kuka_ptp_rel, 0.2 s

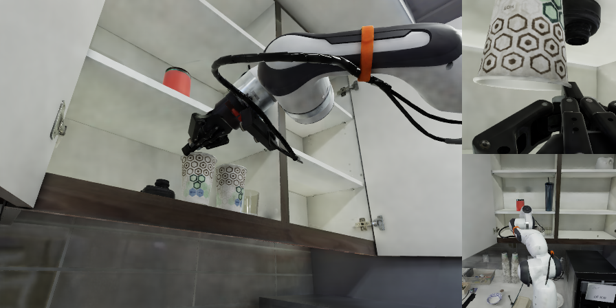R joints 17 3 2 -76 -1 139 -3, 698 242 785, 82 27 -51, -35 94 -5, 2. Camera 207 505 542, 72 -57 40, -63 -77 4

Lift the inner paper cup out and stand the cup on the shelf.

PTP_REL {A1 -0.03, A2 -0.22, A3 0.00, A4 -0.50, A5 0.14, A6 0.60, A7 0.02}
GRIP(27.6)
